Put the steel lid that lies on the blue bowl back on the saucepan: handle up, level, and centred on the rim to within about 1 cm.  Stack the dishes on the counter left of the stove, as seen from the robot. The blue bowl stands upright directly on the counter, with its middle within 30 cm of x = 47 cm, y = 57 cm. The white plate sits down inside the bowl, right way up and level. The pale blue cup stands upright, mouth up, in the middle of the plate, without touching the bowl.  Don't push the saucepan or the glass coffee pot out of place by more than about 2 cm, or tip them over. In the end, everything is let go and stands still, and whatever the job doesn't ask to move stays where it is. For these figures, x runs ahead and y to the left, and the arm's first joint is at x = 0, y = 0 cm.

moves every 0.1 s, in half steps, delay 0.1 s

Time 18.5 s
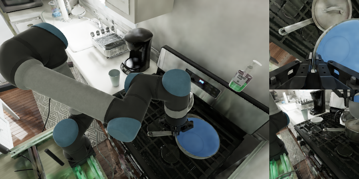C548 R540643332518598497598482488005

R501534712500428502495
R481536731500420502495
R456540746500414504496
R430542754500410504496
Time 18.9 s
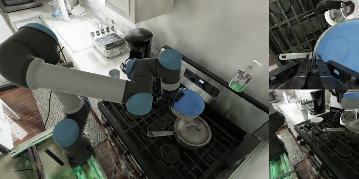C548 R539647368517599504594483530005

R402544756500408502496
R374544751500406502496
R347546741500406502496
R326546723500406502496
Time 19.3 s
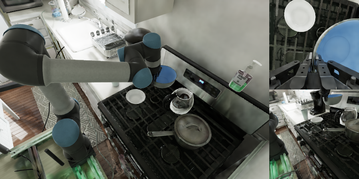C548 R521654414511599512561483577005

R307544702502408502496
R295542675500412502496
R288540649500416502496
R290540623500422502496
